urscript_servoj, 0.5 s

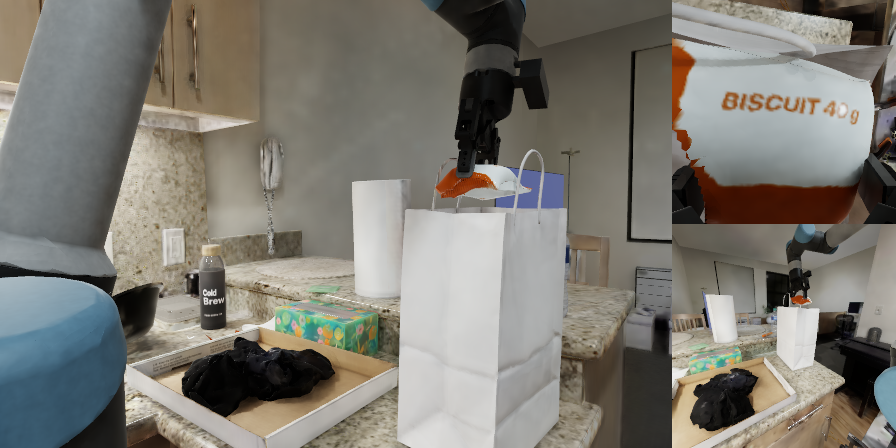R joints -194 -74 75 -74 -94 69, 545 -13 378, -31 1 -95, -94 -14 31, 78. Camera -45 -268 361, 75 66 -7, 66 -75 -1
servoj([-3.3828, -1.2896, 1.3067, -1.2832, -1.6363, 1.1985])
rq_move(21)

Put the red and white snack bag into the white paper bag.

servoj([-3.3825, -1.2507, 1.5233, -1.5251, -1.5965, 1.2826])
rq_move(22)
